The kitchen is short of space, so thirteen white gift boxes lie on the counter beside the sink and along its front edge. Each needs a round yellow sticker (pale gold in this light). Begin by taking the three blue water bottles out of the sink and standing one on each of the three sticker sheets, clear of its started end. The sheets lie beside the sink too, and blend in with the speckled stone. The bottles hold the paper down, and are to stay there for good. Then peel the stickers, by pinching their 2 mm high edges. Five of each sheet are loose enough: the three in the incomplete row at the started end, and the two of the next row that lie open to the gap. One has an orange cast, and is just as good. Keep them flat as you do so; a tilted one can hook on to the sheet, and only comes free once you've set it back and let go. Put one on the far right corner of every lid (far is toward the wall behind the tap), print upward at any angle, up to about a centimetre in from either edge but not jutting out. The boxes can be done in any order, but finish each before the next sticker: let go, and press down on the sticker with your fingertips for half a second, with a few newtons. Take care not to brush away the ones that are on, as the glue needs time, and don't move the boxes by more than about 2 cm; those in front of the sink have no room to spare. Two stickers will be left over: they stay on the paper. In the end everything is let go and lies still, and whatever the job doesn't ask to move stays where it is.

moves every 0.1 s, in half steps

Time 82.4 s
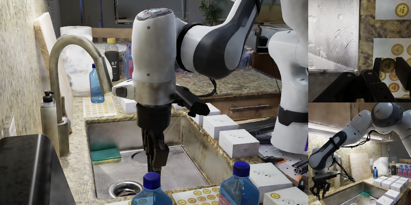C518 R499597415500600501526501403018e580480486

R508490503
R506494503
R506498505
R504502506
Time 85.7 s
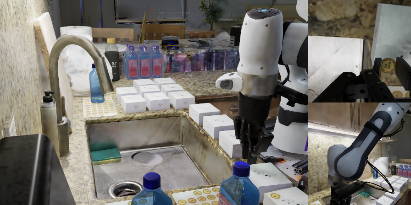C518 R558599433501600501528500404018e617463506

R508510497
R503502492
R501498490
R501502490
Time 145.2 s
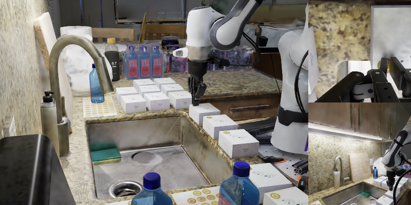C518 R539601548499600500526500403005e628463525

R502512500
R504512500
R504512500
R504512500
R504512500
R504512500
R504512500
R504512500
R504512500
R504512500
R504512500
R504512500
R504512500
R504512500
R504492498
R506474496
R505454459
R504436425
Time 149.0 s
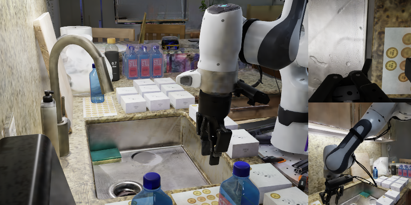C518 R532597427498600499526500403040e603466499

R486606453501500494500
R490590473
R493556483
R493526487
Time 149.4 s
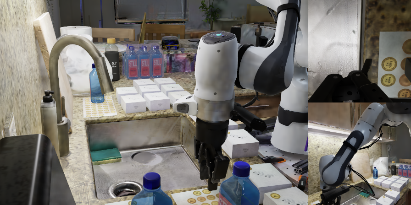C518 R532610424500600500526500403040e593471492

R493508489
R495502490
R495506492
R498514496
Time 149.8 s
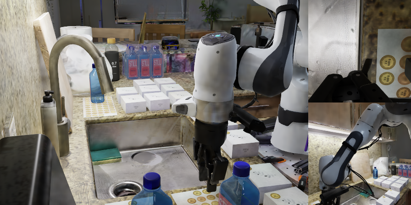C518 R531610423499600500526500403040e593471491

R500516496
R500518496
R498518496
R498516494
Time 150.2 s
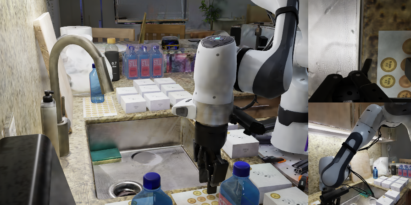C518 R531612423500600500526500403040e592472491

R498512494
R498510494
R498508496
R498506496
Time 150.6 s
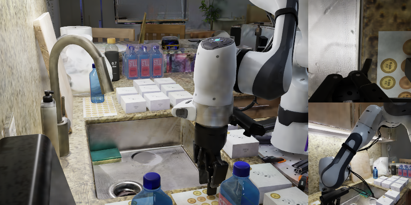C518 R531612423500600500526500403040e592472491

R498506496
R498504496
hold
hold
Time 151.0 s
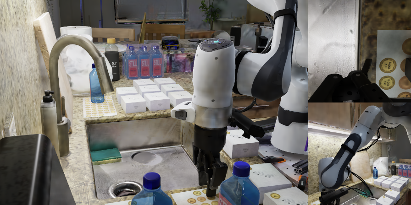C518 R531613423500600500526500403040e591472490

hold
hold
hold
R502502502500500500469
R502504502500500500469
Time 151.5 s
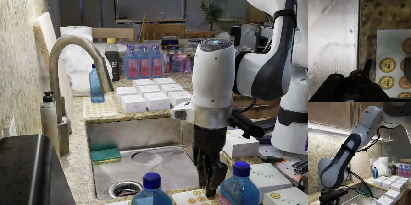C518 R531613423500600500526500403032e591473490

R502502502500500500472
R502502502500500500481
R502504502500502500491
R502502502500502500491
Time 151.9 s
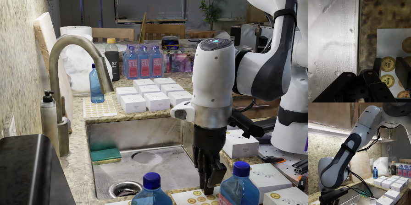C518 R531613423500600500526500403018e591472490

R508492505500500500491
R513482509
R513468509
R513454509
R513436509
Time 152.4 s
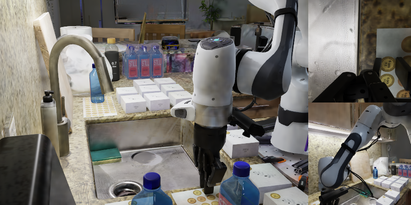C518 R530611422499600500526500403018e592472491

R513420509
R515414511
R519414510
R521428508
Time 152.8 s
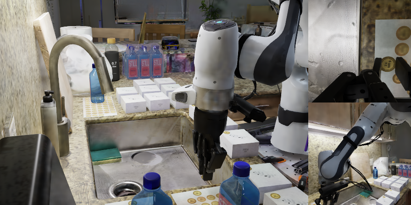C518 R530602423497600500525501403018e596469494

R521442508
R521462506500498494490
R521476506499498492490
R520484504499498492490
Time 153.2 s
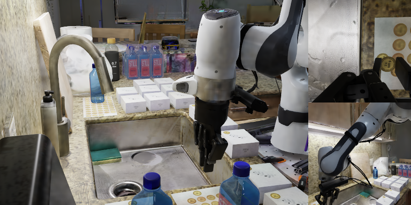C518 R530598423497600500525501403018e599468496

R518486504499498492490
R518486504500498494490
R518486504500498494490
R514484505
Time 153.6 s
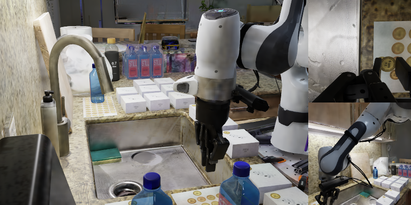C518 R531597423499600500525500403018e600468496

R510486503
R504490504
R500498504
R500502504
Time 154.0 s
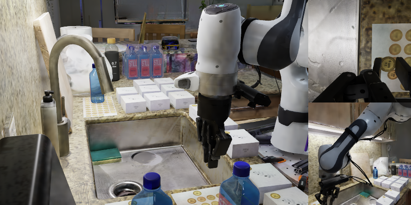C518 R532595423500600500526500403018e601467497

R500506504
R500506504
R500506502
hold
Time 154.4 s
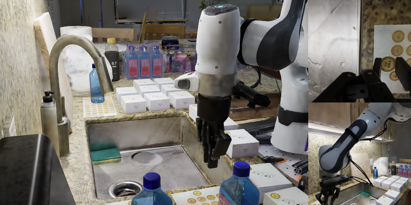C518 R532596424500600500526500403018e601467497

hold
hold
hold
hold
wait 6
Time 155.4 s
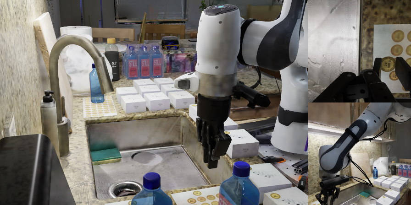C518 R532596424500600500526500403018e601467497

hold
R499500518
R497500536
R493498583
R492494621
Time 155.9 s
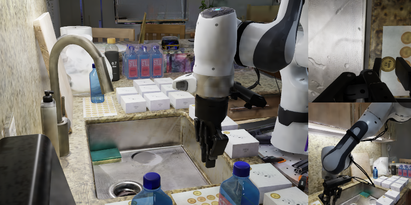C518 R531598429500600500526500403018e602466498

R491486655
R494482673
R499478677
R502478674
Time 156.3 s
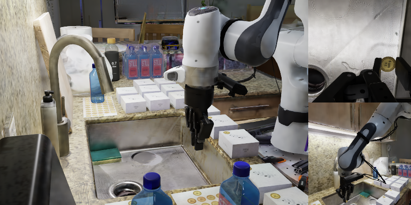C518 R528598454501600501526501403018e608464506

R504478670
R504480668
R504482666
R502482666
